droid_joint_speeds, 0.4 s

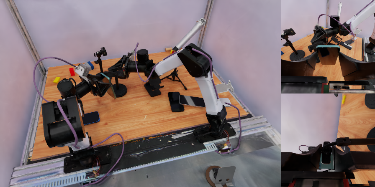R joints 38 122 75 40 -29 84, 385 135 178, 38 92 -10, 2 -12 -99, 33. L joints 6 66 16 66 64 -18, 274 176 214, 52 -85 12, -85 -52 7, 71. Camera -403 163 779, 69 -16 -70, -23 -97 0

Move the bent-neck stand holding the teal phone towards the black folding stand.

[0.00, 0.00, 0.00, 0.00, 0.00, 0.00, 1.00, 0.00, 0.00, 0.00, 0.00, 0.00, 0.00, 0.65]
